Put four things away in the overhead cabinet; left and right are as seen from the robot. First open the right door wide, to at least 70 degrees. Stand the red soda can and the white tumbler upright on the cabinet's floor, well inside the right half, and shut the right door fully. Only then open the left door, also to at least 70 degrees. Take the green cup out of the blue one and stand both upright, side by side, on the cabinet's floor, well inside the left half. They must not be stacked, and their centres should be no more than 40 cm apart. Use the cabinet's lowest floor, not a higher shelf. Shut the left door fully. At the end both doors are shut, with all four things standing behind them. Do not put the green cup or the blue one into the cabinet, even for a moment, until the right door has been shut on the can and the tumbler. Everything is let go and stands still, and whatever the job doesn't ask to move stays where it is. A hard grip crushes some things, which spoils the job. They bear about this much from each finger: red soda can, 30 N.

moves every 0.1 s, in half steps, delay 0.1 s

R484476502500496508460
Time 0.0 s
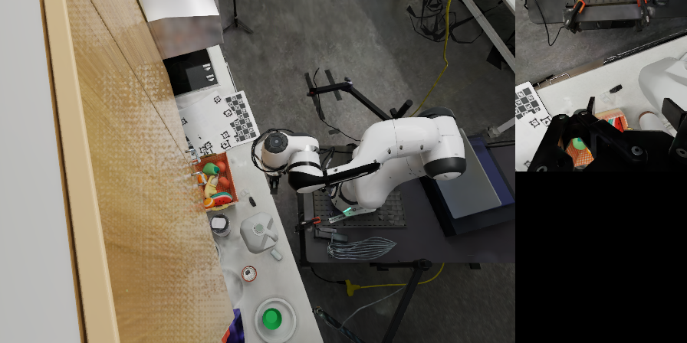C570 R513790342503600500495500400087e631704341

R469454504500494517460
R445418506501488531460
R431388509501482540460
R424370510500480547465
R423362512500478550473
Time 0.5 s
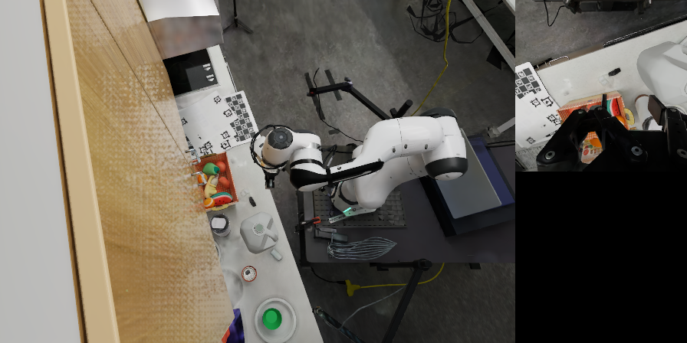C570 R505780342489599499500499400053e632704341

R421362513498478548482
R420364512498478548491
R415366511497478547500
R415368508494478547500
R412368505493478545500
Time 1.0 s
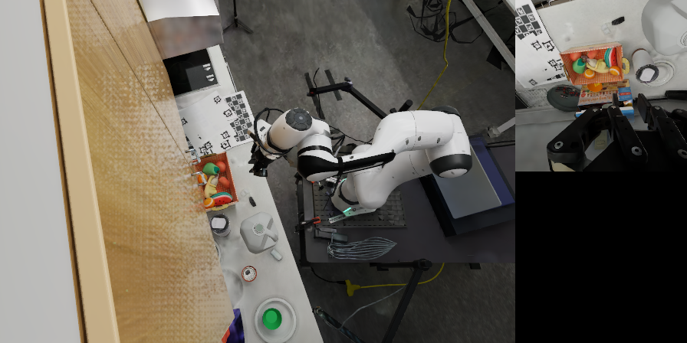C570 R490755344460591496512501401031e636706344

R411368504490478546500
R411368504488478544500
R408368504488478544500
R408372507488478541500
R408376507488480539500
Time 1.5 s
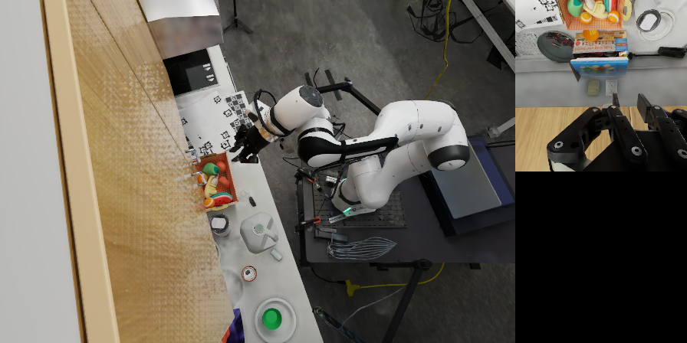C570 R475731344436575484524500403031e634705349

R411398504491482533500
R412420499491484527500
R433450497495490517500
R455472498499494510500
R470482499500496506500
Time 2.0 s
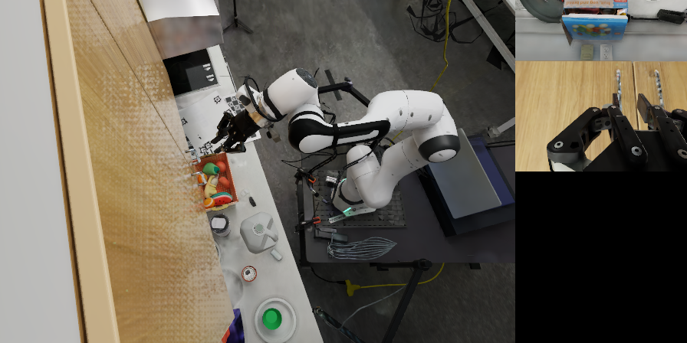C570 R463716345426562473533498405031e627704354

R482486499500496506500
R487486502
R489488503
R489490503
R490494502
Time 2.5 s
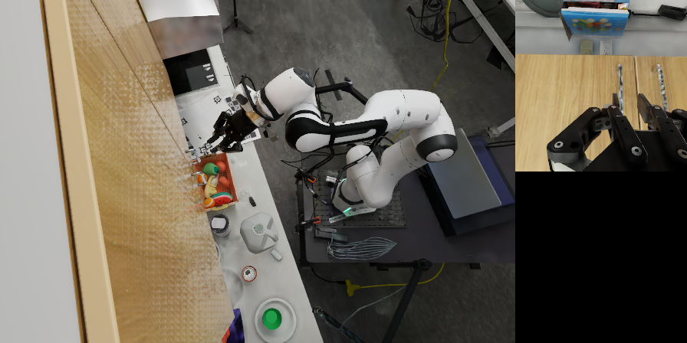C570 R461715344425560472534499406031e625703354

R494498500
hold
hold
hold
hold
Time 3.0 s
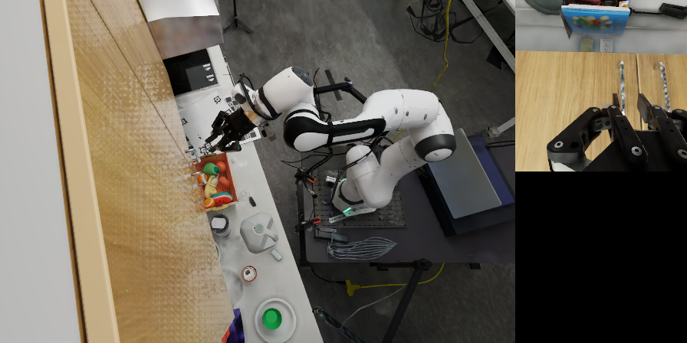C570 R460714345425560472534500406031e624703354

hold
R479512491499498501500
R457522481497494506500
R441534477499494504500
R434544476
R444538480
R454528484
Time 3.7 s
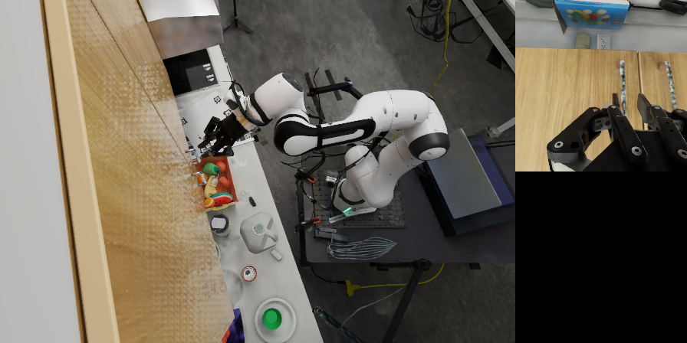C570 R453719341424558469537499407031e619702355

R469514490
R480508495
R486504498
R490502499
R494502500499498501469
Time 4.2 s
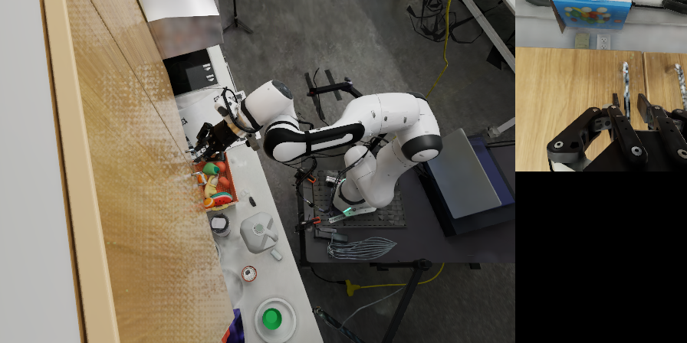C570 R448722339424558470537499407031e613701354

R496500499499498501469
R497500500499500501471
R499500499500500500481
R499500499500500500490
R500500497500500500490
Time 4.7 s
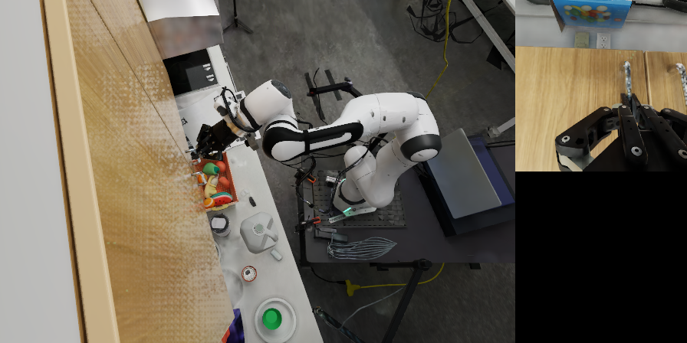C570 R447722339424557469537499407009e613701354

R500500497500500500490
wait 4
R519500507500498500490
R536500515500494500490
R563500529500492500490
R589500543500488500490
R600500551500488500490
R611500561500488500490
R612500568500488500490
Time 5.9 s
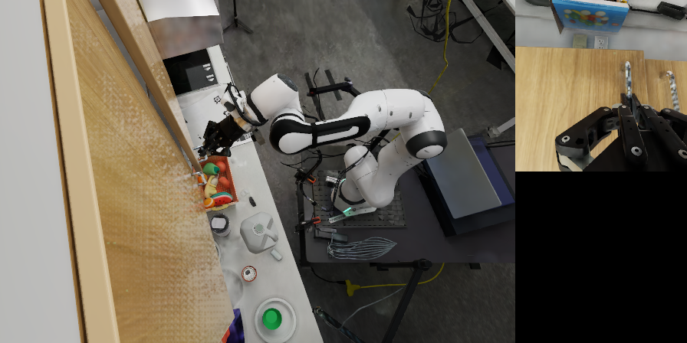C570 R454722343426557465542500409009e619702357

R611500572500490500490
R608500578500492500490
R605500584500494500490
R600500584501494501490
R597500589503496500490
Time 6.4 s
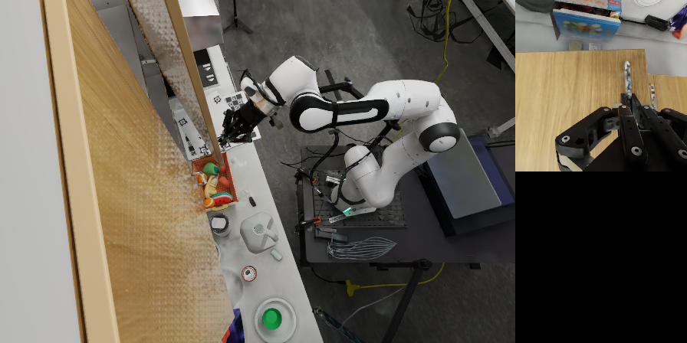C570 R469722352429557458550498413009e631707363

R593500594503496500490
R587500594504496501490
R582500597
R578502601504498501490
R572502601
